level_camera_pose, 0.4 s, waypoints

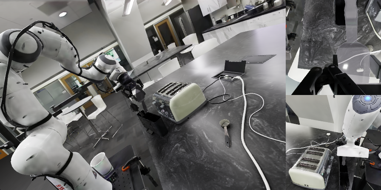R -150 242 760, 29 82 -49, 87 -1 50, 57. Camera 512, -16 30 94, 88 48 0
R462560440529582451587499550057

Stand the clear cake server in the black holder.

R460578444527583452586501550017
